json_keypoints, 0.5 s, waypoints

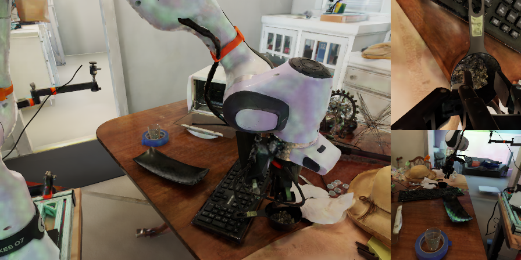R 568 -88 100, 8 19 -98, 35 91 20, 31. Camera 226 -481 542, 30 84 -46, 94 -34 -1
{"arm": {"points": [558.1, -109.8, 217.1, 559.2, -110.9, 94.5, 577.3, -64.2, 104.9]}}

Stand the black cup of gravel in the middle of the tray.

{"arm": {"points": [578.6, -143.2, 201.5, 579.3, -141.6, 78.7, 596.5, -93.9, 90.5]}}
